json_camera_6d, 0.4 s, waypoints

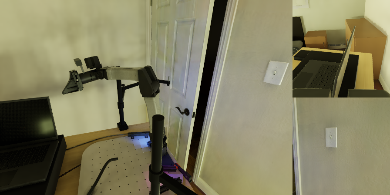R -411 -24 731, -85 35 -39, -50 -32 81, 0. Camera 607, 0 -91 -42
{"arm": {"position": [-0.411, -0.024, 0.731], "rotation": [-0.154, -0.881, -0.447, -0.497, -0.322, 0.806], "gripper": 0.000}}

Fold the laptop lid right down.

{"arm": {"position": [-0.476, 0.020, 0.743], "rotation": [-0.088, -0.893, -0.441, -0.559, -0.322, 0.764], "gripper": 0.000}}
